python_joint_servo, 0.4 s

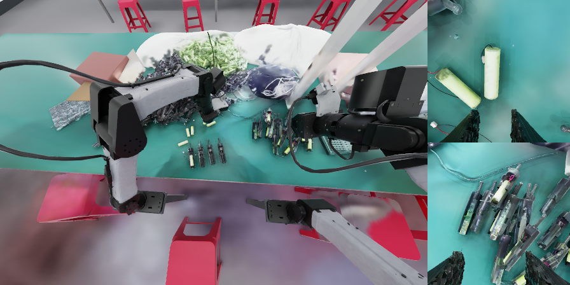R joints 5 60 57 -48 -5 -6, 284 -268 216, 61 14 -78, 23 -97 1, 46. L joints -35 129 110 -65 -1 22, 379 48 68, 8 -4 -100, -84 -53 -4, 25. Camera 48 -14 563, 39 5 -92, 6 -100 -3
right.servo_j([0.095, 1.047, 0.992, -0.843, -0.081, -0.112])
right.gripper.move(0.046)
left.servo_j([-0.608, 2.259, 1.917, -1.134, -0.014, 0.391])
left.gripper.move(0.025)

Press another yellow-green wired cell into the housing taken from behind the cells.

left.servo_j([-0.597, 2.305, 1.948, -1.149, -0.003, 0.429])
left.gripper.move(0.026)
